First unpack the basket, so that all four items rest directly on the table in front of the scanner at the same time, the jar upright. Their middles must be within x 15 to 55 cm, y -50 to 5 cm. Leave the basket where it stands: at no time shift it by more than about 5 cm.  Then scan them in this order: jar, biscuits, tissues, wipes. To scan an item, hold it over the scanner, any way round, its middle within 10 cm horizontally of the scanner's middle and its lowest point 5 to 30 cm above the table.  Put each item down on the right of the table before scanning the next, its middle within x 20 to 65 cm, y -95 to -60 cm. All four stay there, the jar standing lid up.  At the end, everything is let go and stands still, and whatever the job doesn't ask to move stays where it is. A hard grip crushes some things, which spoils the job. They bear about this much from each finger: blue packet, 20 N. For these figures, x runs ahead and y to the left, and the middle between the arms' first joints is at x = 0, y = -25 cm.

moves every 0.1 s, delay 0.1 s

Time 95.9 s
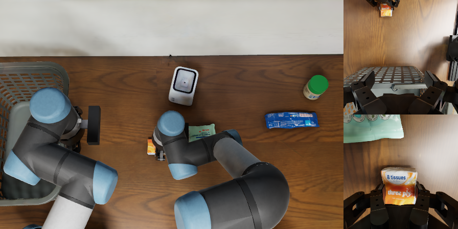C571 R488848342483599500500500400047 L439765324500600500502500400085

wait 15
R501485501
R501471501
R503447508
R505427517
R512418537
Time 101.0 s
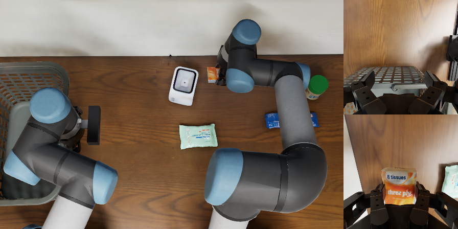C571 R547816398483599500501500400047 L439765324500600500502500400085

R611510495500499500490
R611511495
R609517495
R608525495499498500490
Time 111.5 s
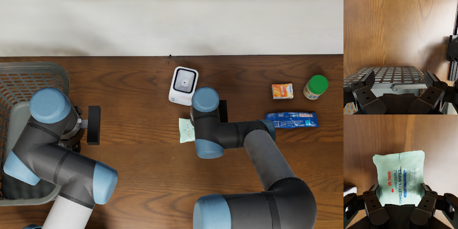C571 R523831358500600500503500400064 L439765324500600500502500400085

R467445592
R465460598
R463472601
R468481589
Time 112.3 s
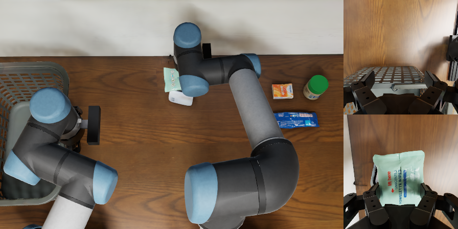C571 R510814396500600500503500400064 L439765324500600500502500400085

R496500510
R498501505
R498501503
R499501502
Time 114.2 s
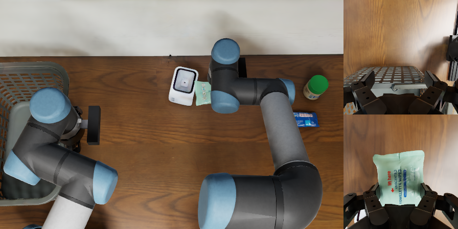C571 R543817379500600500504500400064 L439765324500600500502500400085

R601507439
R600508439
R600508439
R600508439
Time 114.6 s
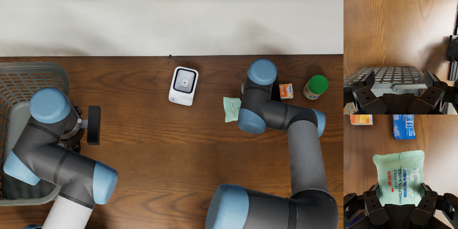C571 R568819365500600500504500400064 L439765324500600500502500400085

R599512439
R599516440
R589529445
R580540451
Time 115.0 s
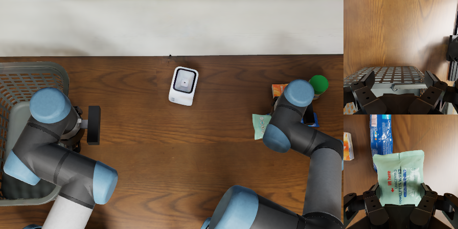C571 R592822351500600500504500400064 L439765324500600500502500400085

R562553461
R547562470
R530560479
R518556486
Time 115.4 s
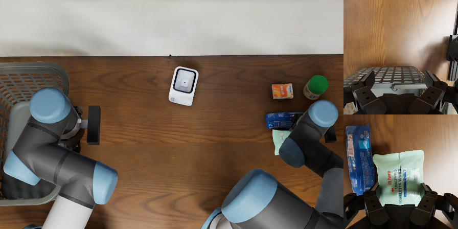C571 R606835342500600500504500400064 L439765324500600500502500400085

R509545491
R504536494
R501524496
R500515497
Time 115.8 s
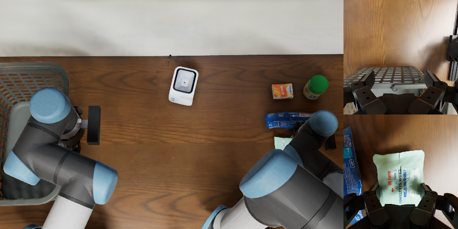C571 R609845341500600500504500400064 L439765324500600500502500400085

R499509498499501500521
R499505498499501500521
R499503499499501500521
R500501499500500500521
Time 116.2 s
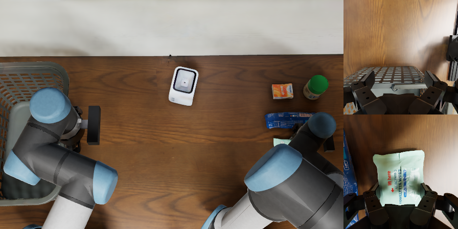C571 R609848340500600500503500400066 L439765324500600500502500400085

R500499500500500500519
R500499500500500500505
hold
hold
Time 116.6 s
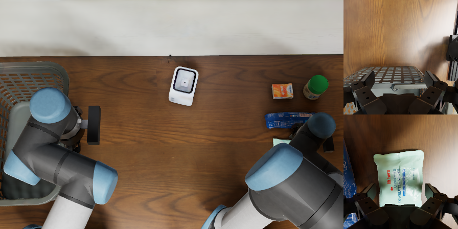C571 R608848340500600499503499400085 L439765324500600500502500400085

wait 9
R500487500
R500474500
R500454506
R501437512
R502424526
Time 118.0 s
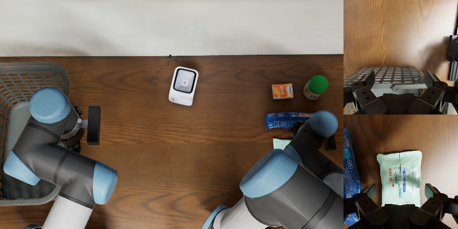C571 R609840341500600500503500400085 L439765324500600500502500400085

R503416537
R503416544
R503418547
R502430542
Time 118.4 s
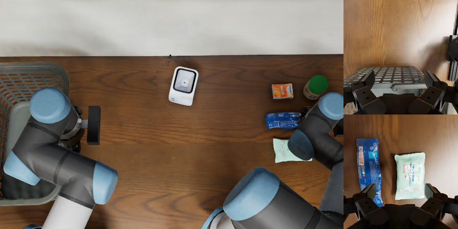C571 R610821350500600500503500400085 L439765324500600500502500400085

R502441536
R501459525
R500474516
R500486509
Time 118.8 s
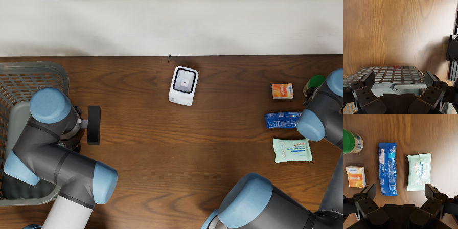C571 R611808358500600500503500400085 L439765324500600500502500400085

R499493504
R499497502
hold
hold
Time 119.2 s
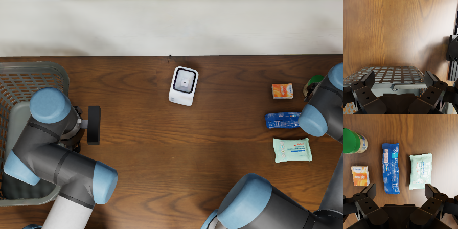C571 R611806359500600500503500400085 L439765324500600500502500400085

hold
hold
hold
hold
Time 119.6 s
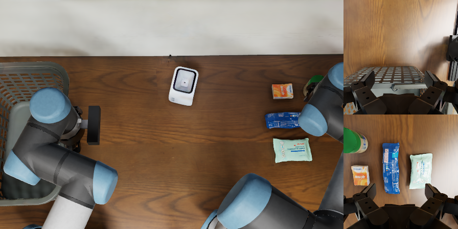C571 R610806359500600500503500400085 L439765324500600500502500400085

hold
R500502499
R500502499
hold
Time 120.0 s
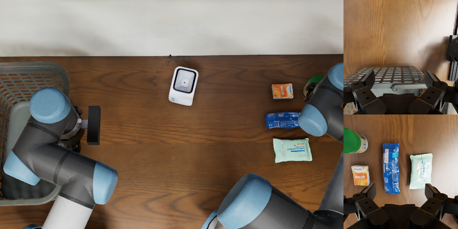C571 R610806359500600500503500400085 L439765324500600500502500400085

hold
hold
hold
hold
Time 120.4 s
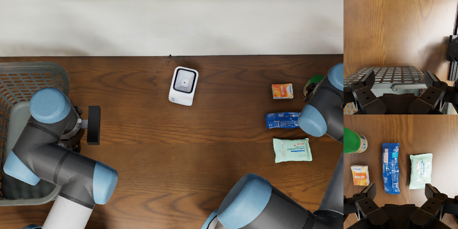C571 R610806359500600500503500400085 L439765324500600500502500400085

done
